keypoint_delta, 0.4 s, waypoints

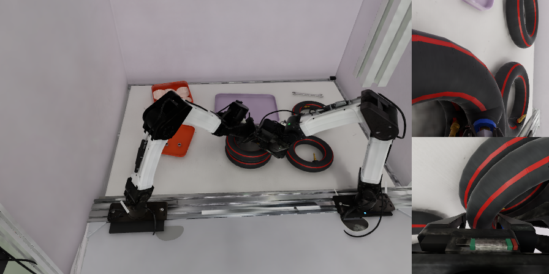R 250 869 808, -7 81 59, -85 -35 38, 43. L 212 847 861, 73 58 36, 62 -78 0, 12. Camera 939, 0 71 71, 100 0 0

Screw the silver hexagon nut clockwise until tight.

R500502499491497501509506492 L502502496492519486509479517
